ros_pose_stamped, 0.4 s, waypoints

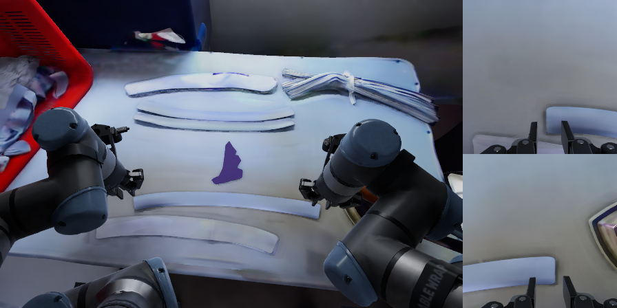R 301 -183 65, 1 0 -100, -21 -98 0, 30. L 292 301 66, 0 0 -100, 32 -95 0, 27. Camera 68 -1 766, 45 6 -89, 8 -100 -3
right_pose: {position: {x: 0.3015, y: -0.1827, z: 0.0654}, orientation: {x: -0.995, y: 0.103, z: -0.003, w: 0.000}}
right_gripper: {position: 0.0301}
left_pose: {position: {x: 0.2919, y: 0.3010, z: 0.0664}, orientation: {x: 0.987, y: 0.160, z: 0.000, w: 0.002}}
left_gripper: {position: 0.0267}

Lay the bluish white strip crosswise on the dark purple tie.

right_pose: {position: {x: 0.2995, y: -0.1861, z: 0.0224}, orientation: {x: -0.994, y: 0.107, z: -0.003, w: 0.000}}
right_gripper: {position: 0.0303}
left_pose: {position: {x: 0.2853, y: 0.2965, z: 0.0232}, orientation: {x: 0.984, y: 0.177, z: 0.000, w: 0.002}}
left_gripper: {position: 0.0263}
